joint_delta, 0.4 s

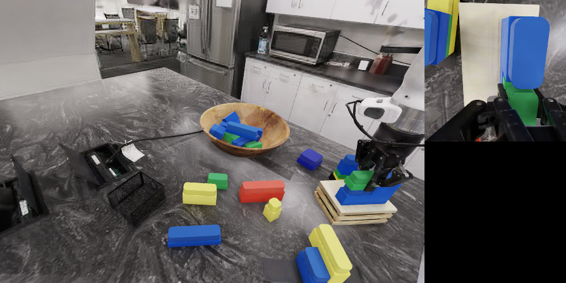R joints 11 -57 1 -168 1 111 -28, 250 54 130, -1 0 -100, -62 79 0, 32. Camera 386 580 496, 43 -69 -58, -83 -56 5

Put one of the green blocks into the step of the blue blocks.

R501505501494501510501468
